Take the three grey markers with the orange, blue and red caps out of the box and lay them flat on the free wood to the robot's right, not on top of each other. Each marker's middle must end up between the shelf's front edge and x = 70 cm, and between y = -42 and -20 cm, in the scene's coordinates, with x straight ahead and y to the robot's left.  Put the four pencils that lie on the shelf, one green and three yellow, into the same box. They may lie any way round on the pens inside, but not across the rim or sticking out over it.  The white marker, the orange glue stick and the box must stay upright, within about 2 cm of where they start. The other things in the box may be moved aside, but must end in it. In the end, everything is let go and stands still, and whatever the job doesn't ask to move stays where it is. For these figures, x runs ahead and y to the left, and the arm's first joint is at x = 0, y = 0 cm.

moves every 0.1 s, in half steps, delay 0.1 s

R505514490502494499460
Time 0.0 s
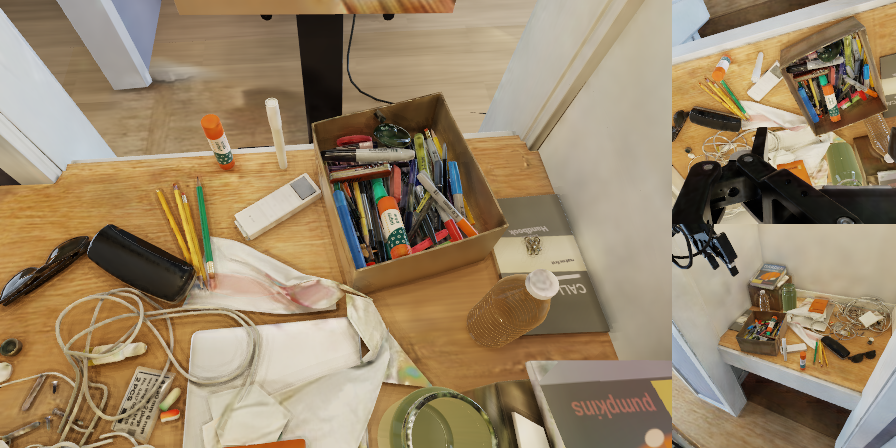C563 R506529370494597476598501482087e492468504

R511530482506490500460
R519552467508482500460
R525568453512476498460
R529576443511474496460
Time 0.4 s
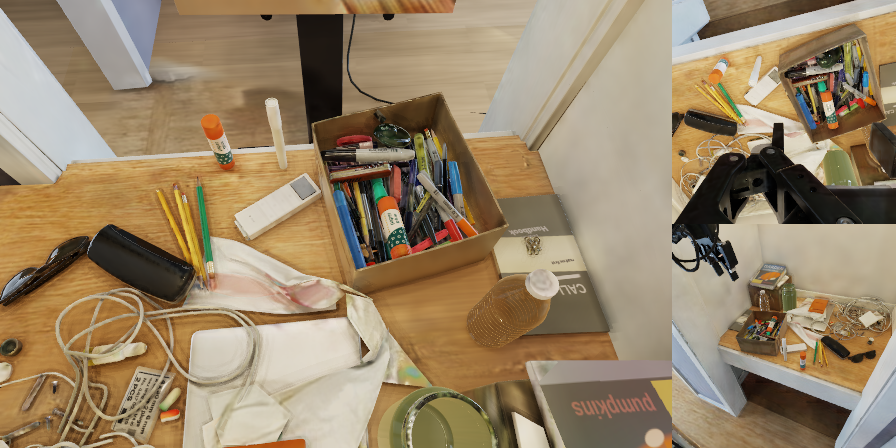C563 R507533368495598479599502486061e492467501

R531578438513472496467
R532576436513472496476
R534574435513472494485
R536572434513472494494
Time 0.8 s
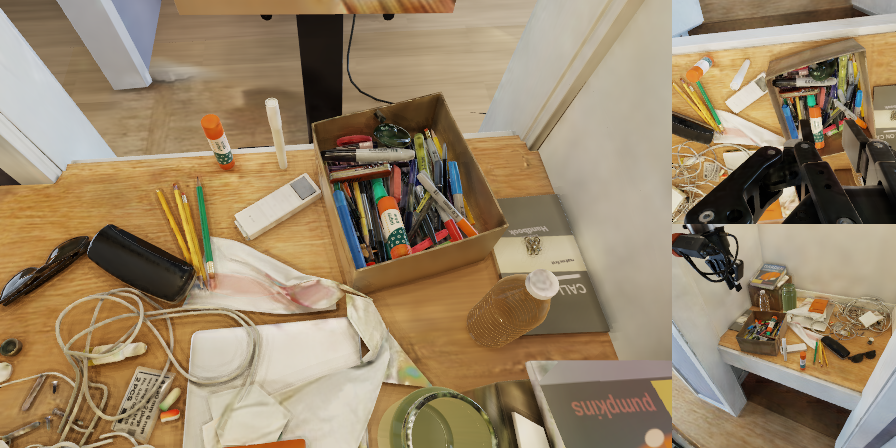C563 R511546362497599486600503500025e492465488

R536572434513470494500
R534572433513470494500
R534572433513472494500
R534574433513472494500
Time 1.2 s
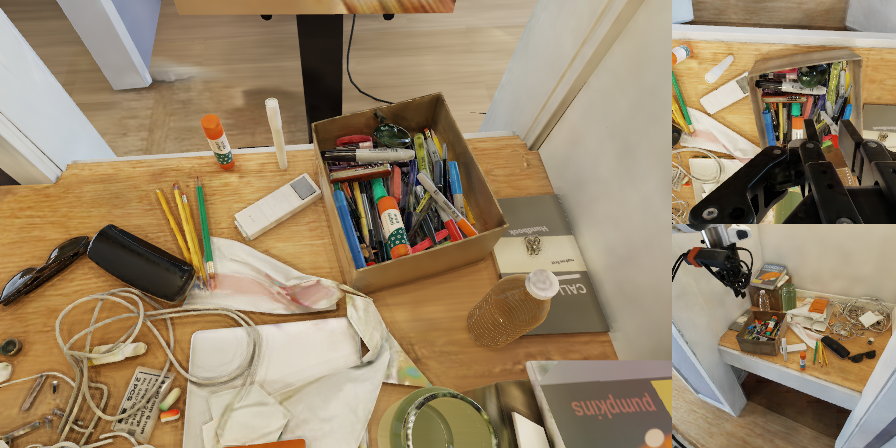C563 R515557354499600493599502515022e492465474

R536574433513472494500
R536574433513472494500
R535574431513472494500
R535574431511472495500
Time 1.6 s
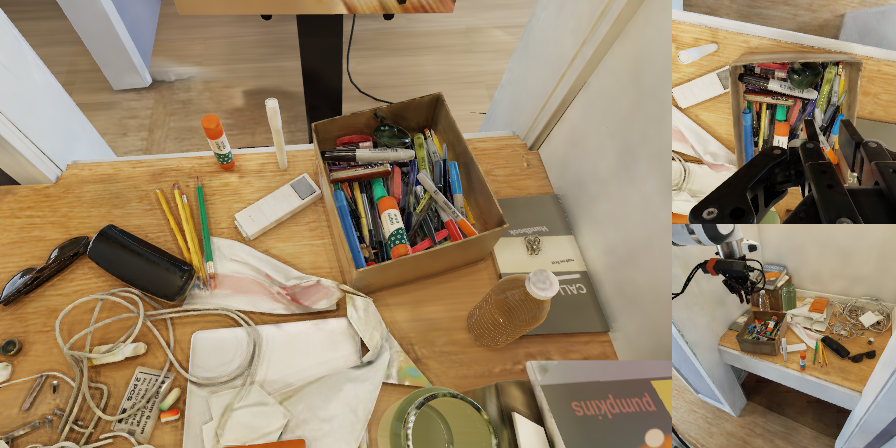C563 R519569347501600501596499528022e493468459

R534574433513472494500
R534574433513472496500
R532574436513472496500
R531574438514472498500
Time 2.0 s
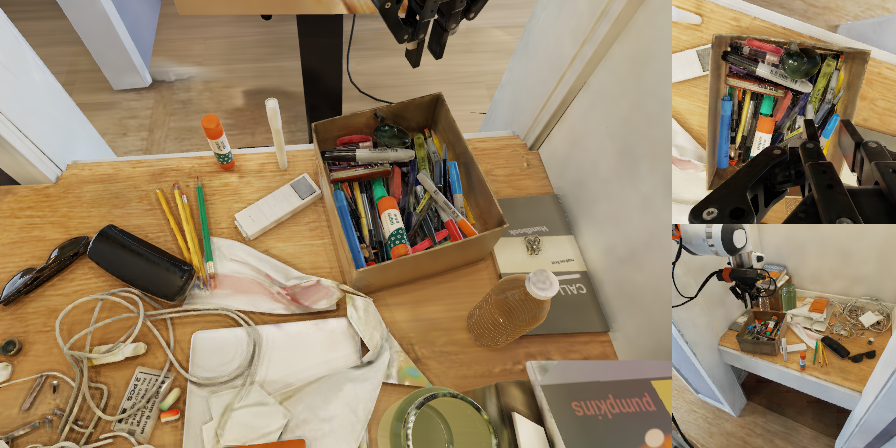C563 R523581339503600507591495541022e494474444

R529574439515470500500
R527572439515470502500
R524566440513472502500
R518550449511478501500
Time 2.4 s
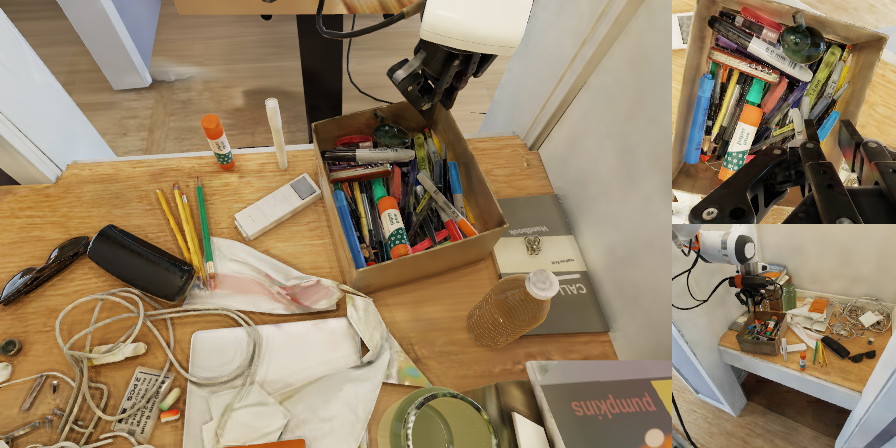C563 R528593332503599515584490553022e496483431

R514540456509482501500
R509530462507484502500
R508524466507486502500
R508520470505486503500
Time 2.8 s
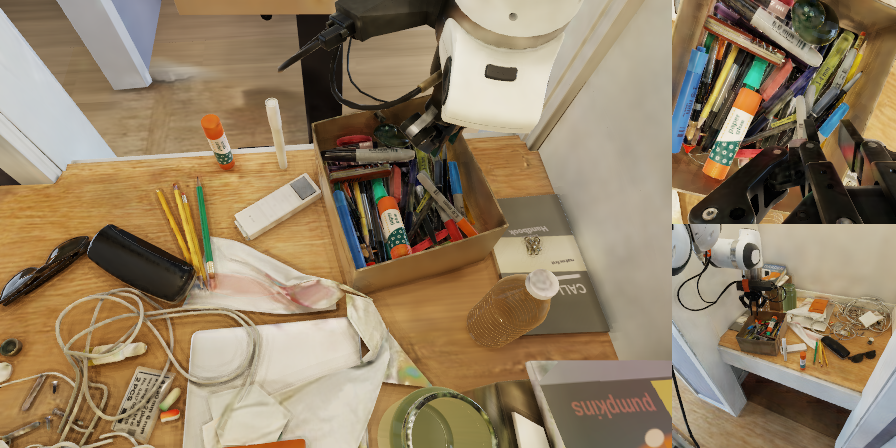C563 R531600327502598520580487559022e497491422

R505516475505488503500
R502510480503490503500
R501508483503492503500
R499506484503492503500
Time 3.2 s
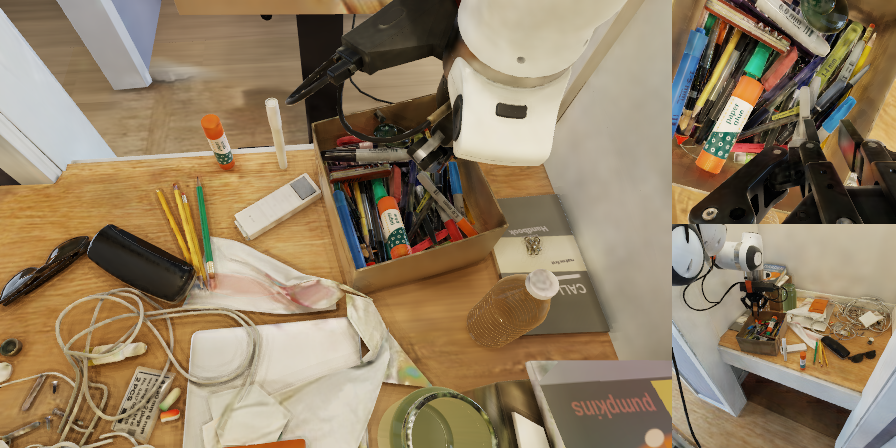C563 R532604324502598522577485562022e498496418

R500508485503492503500
R501510483503492503500
R500508485501492504500
R498504488501494504500
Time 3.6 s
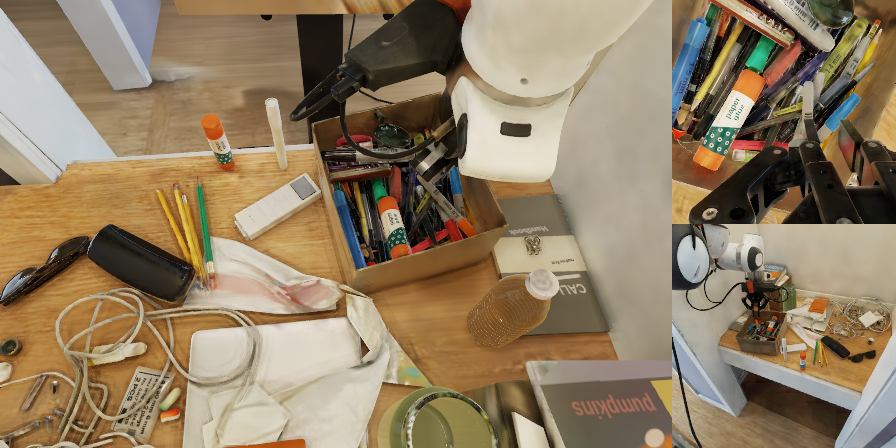C563 R533605323501597523576484563022e499499416

R498498492501496504500
R496494495
R494492495
R495494497
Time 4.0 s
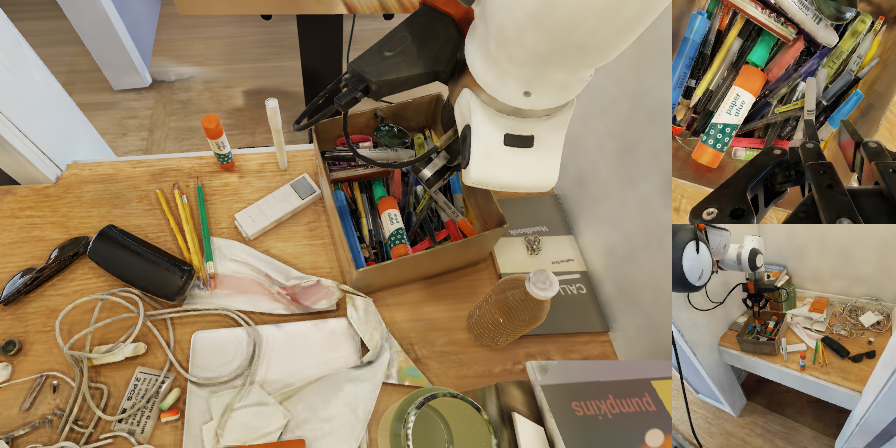C563 R533606322501597524575484564022e499501414

R495496497
hold
hold
hold
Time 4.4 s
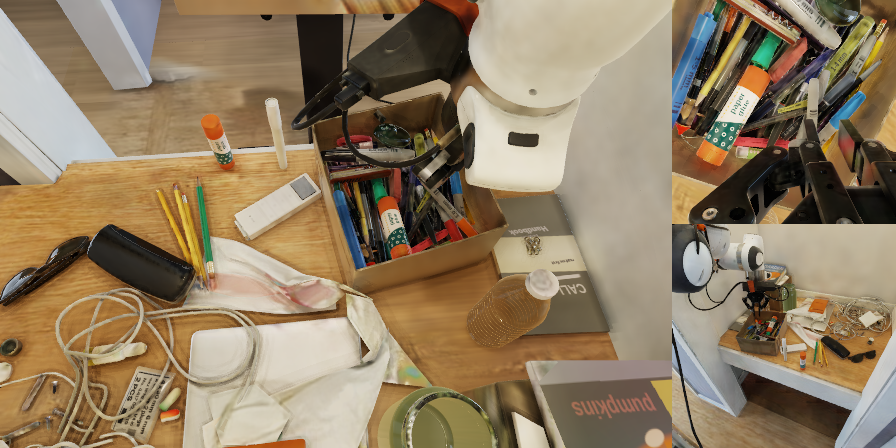C563 R532606322499597524575485565022e499501414

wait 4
R500520506
R497542511
R496556514
R496564514
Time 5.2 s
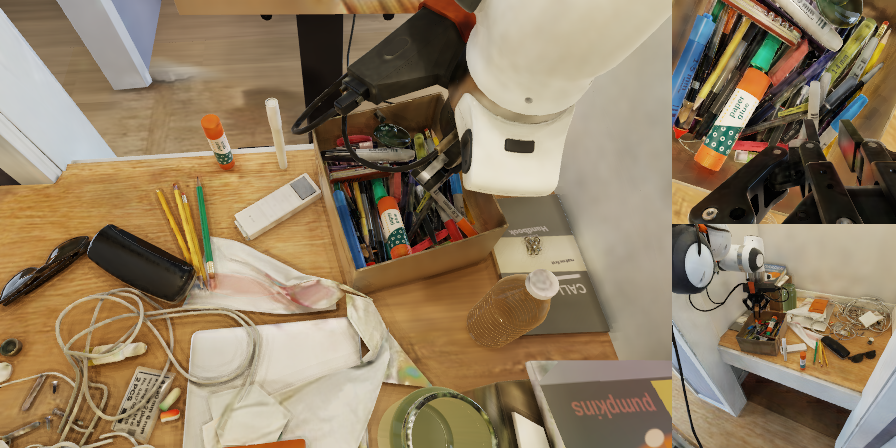C563 R532607322499597525574485565022e499502414

R497548509
R496538507496500499500
R495530506
R495524506493500498500
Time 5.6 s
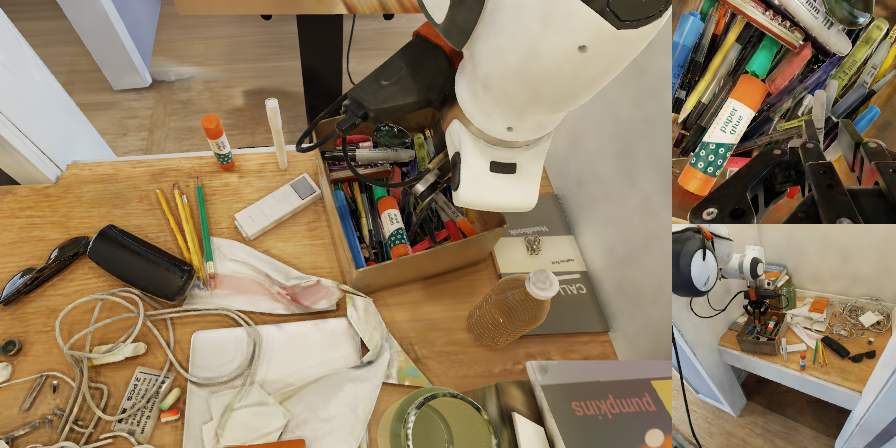C563 R532616324498597526574484565022e500504412

R495522504
R495522504
R493520504
R493520504
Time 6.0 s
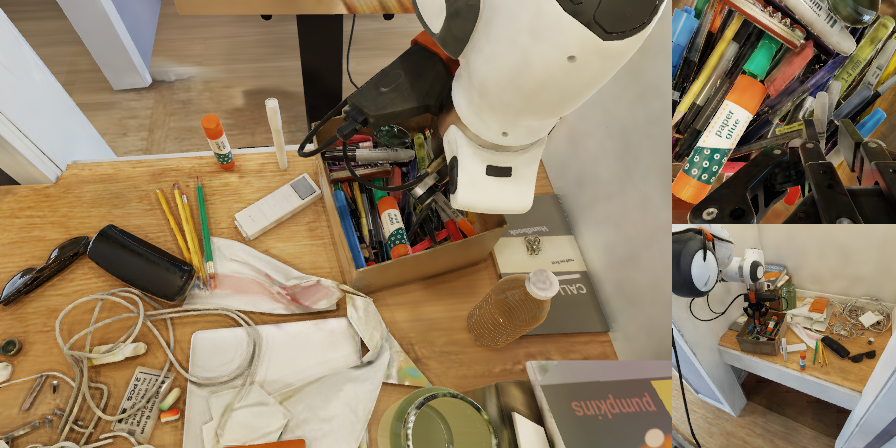C563 R533618325499597525574484566022e500504412

R493520504
R493520504
R493520504
R493520504
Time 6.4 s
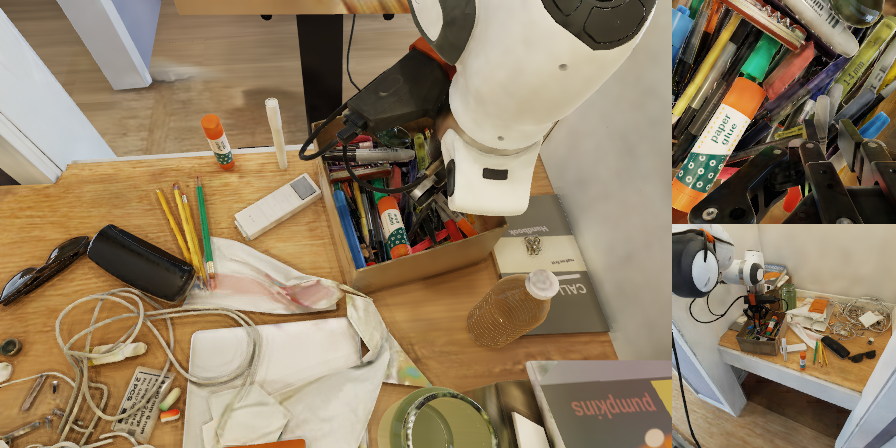C563 R533620325499597525574484566022e500505412

R492520502
R492516502
R492512500
R492508500
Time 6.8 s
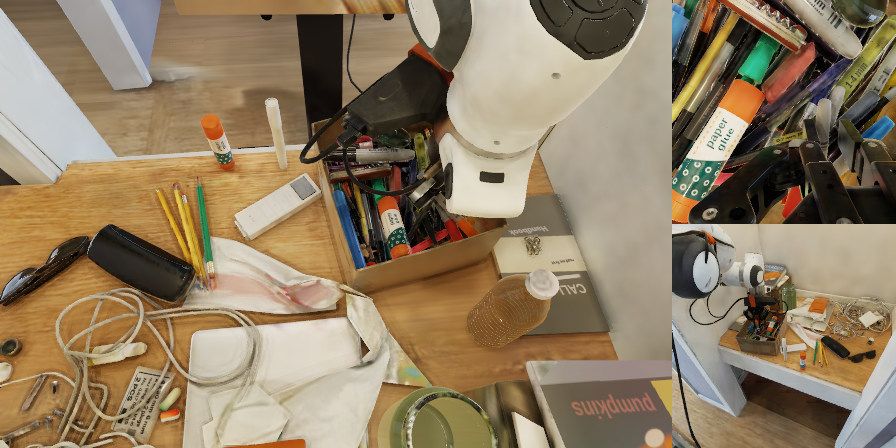C563 R533622326499597525574484566022e500505412

R492506500
R492506500
R492506500
R492504502
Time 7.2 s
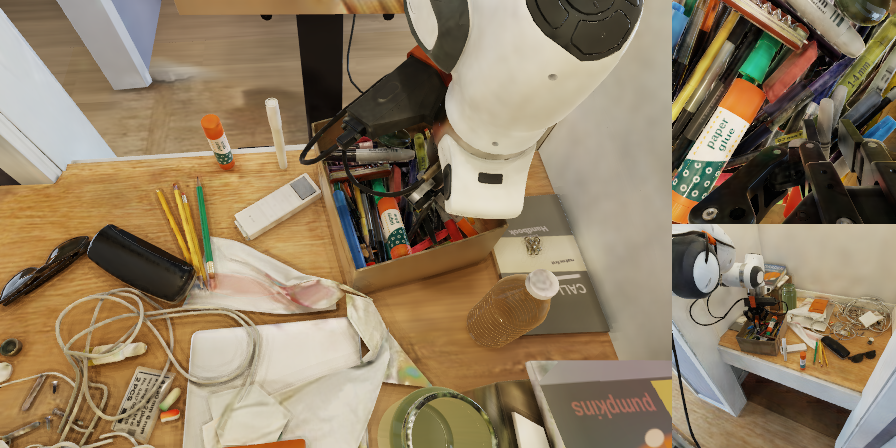C563 R533623325499597524574484566022e500505412

R493500504
R495498506
R497498505
R501496504
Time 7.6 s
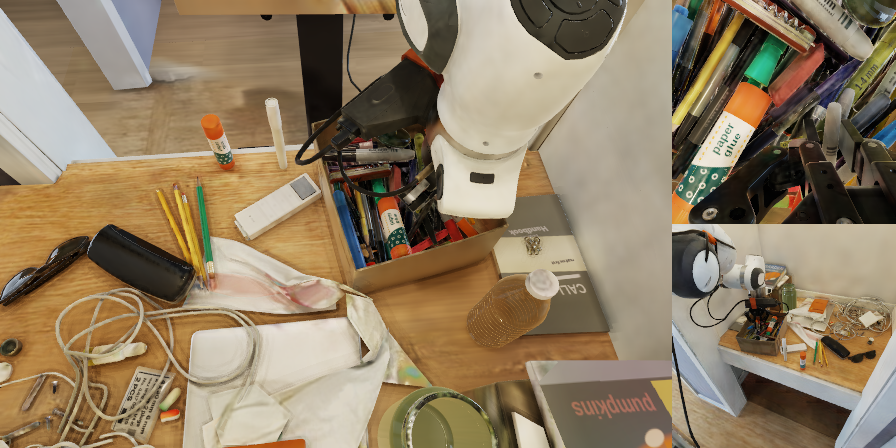C563 R532624325499597523574485566022e499505412

R501496504
R501496502
R502496499
R501496498
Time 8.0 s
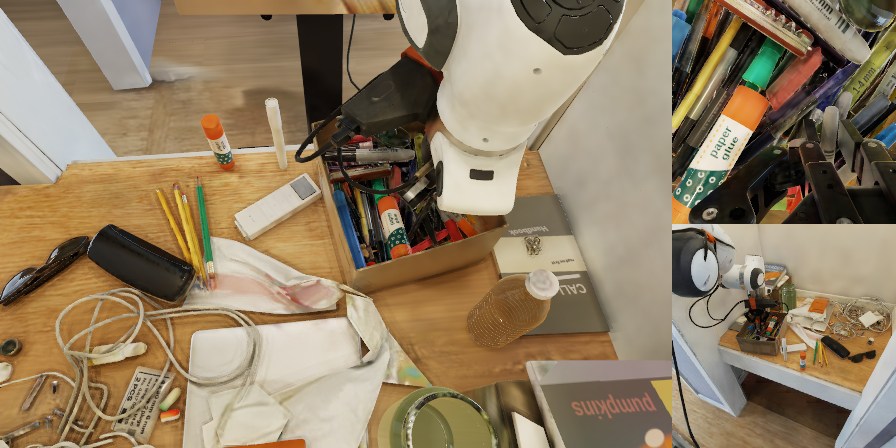C563 R532624326499597523574485566022e499504412

hold
hold
R502500499502500499477
R502500499502500499477
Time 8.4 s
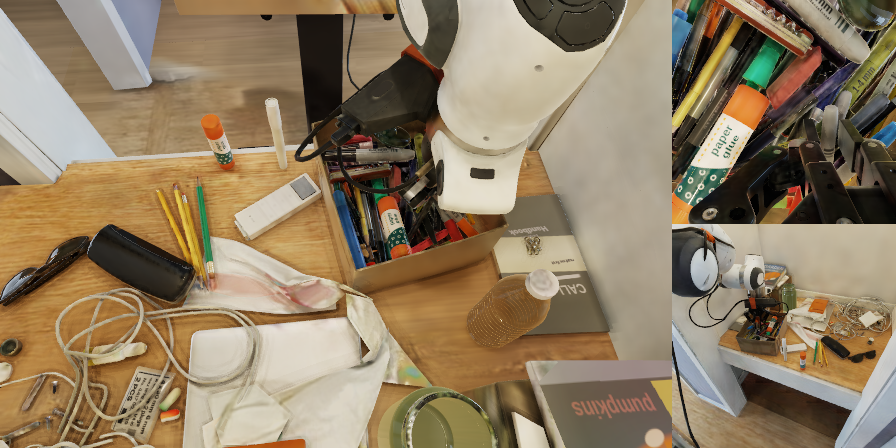C563 R532623326499597523574485566021e499504413

R502500499502500499480
R502502499502500499489
R502502499502500499490
R502502499502500499490
R499490502502500499490
R496478507
R491464511
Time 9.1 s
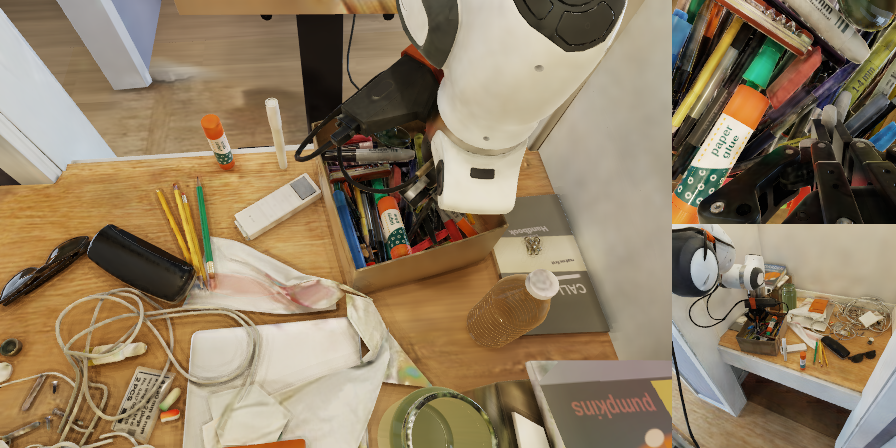C563 R532623326499597523574485566009e499503413

R486452515
R476438518
R469428522
R461420524
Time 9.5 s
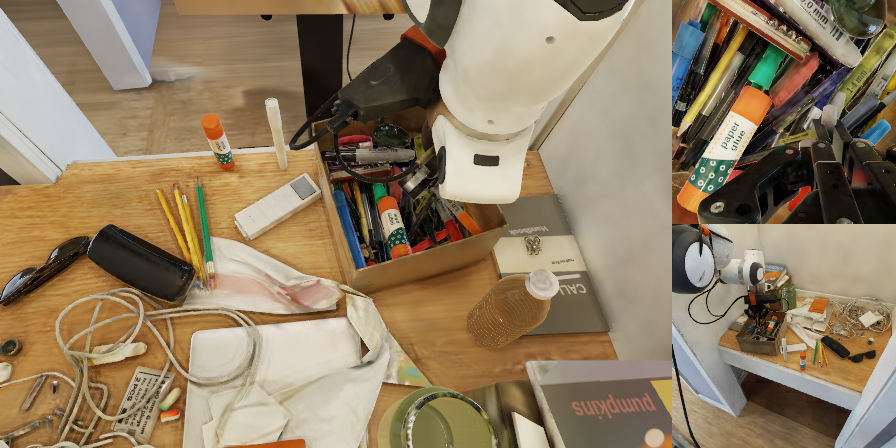C563 R530617326498597523574486566009e498501414

R458414526
R460420527
R465426528
R479452525
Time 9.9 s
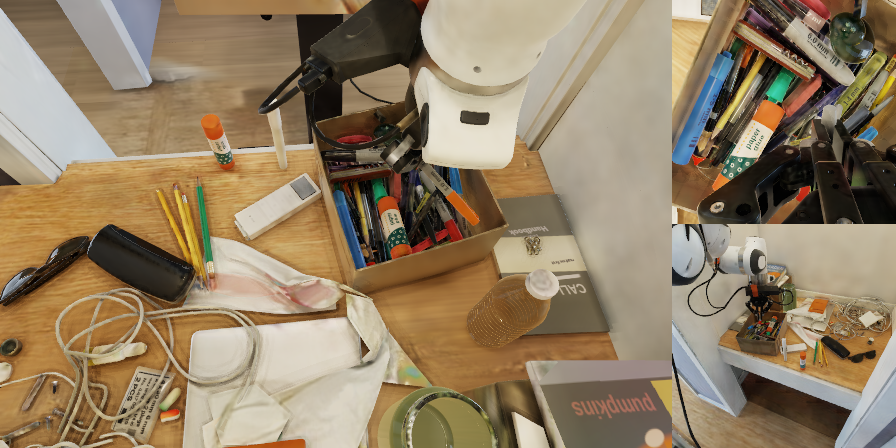C563 R523605326498597523574486566009e496495419

R493476523
R500492521
R503500518
R505500515
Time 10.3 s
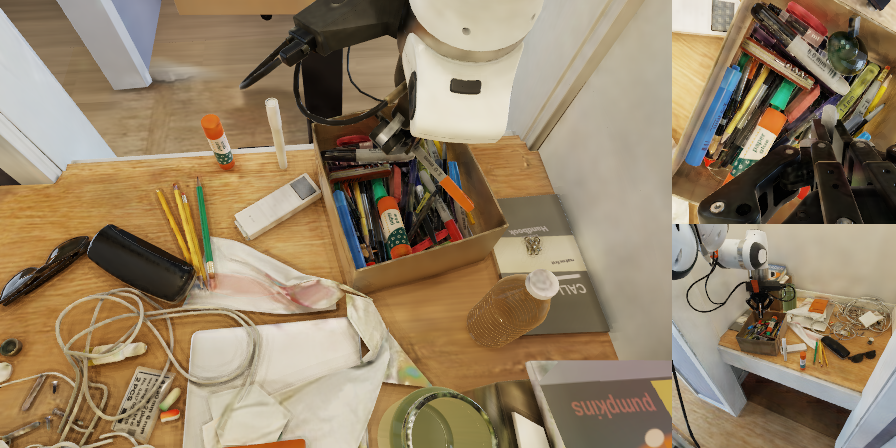C563 R521601328498597523574486566009e495492421

R506498513
R503498510
R502496506
R501496504
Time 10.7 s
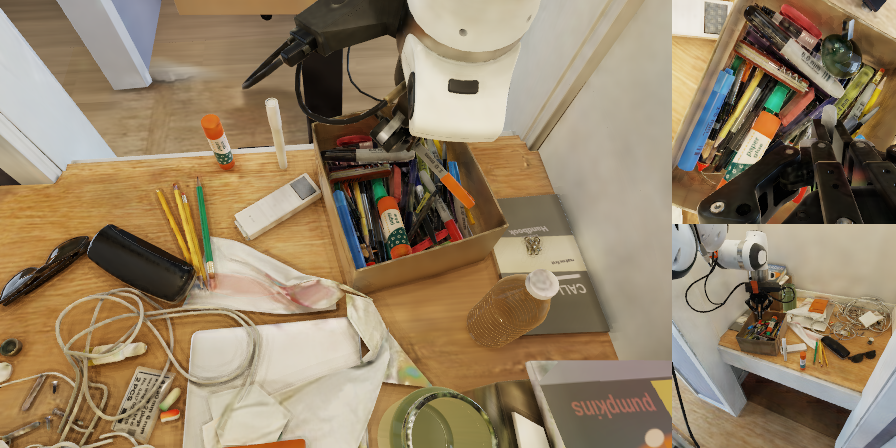C563 R521601329499597524574485566009e495491421

hold
hold
hold
R501504498
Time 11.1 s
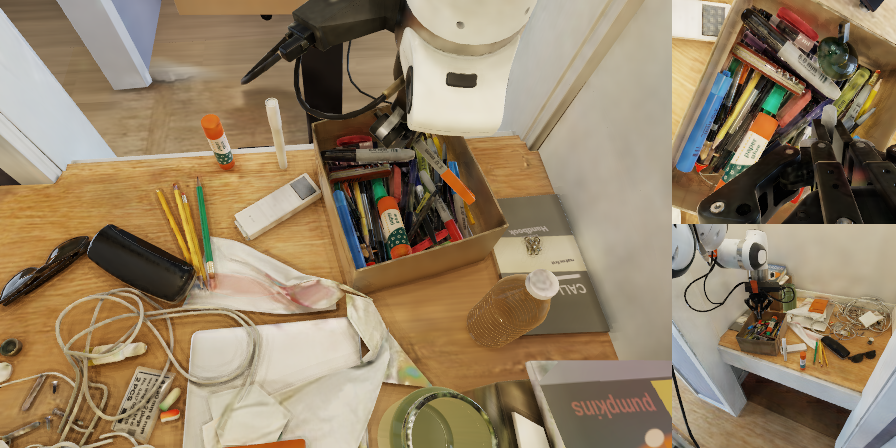C563 R522600330499597524574484566009e494490422

R501504496
R501502496
R501502496
R501502496
R501502496
R501502496
R501502496
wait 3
R484500501499508502490
R467500502497518503490
R442496508495532506490
R421492514494544508490
R410484519494550508490
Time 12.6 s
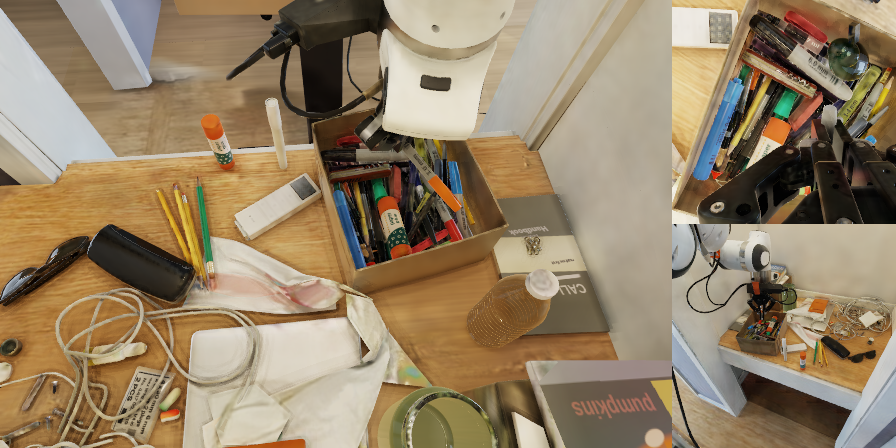C563 R517601329500598522579486559009e493490423

R407480524494552508490
R408478528492554509490
R411480530492554509490
R411482530492556509490
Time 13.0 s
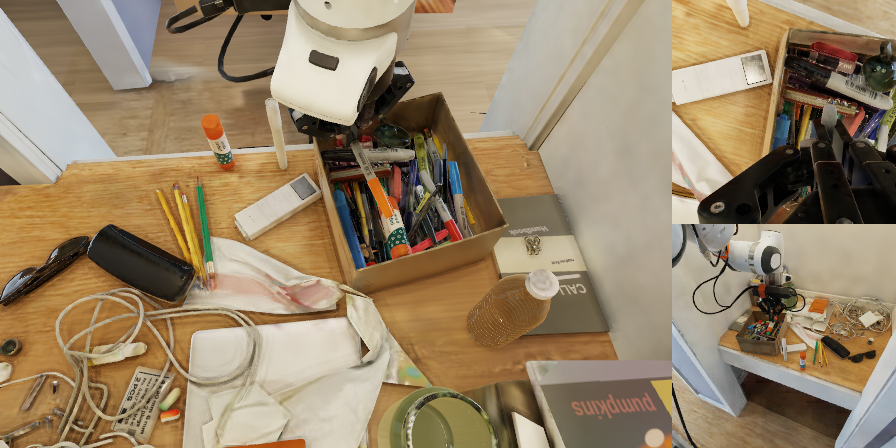C563 R502600330502598519592491538009e489486427

R413482529494556508490
R413482529494554508490
R414482526492554509490
R416482526492554509490
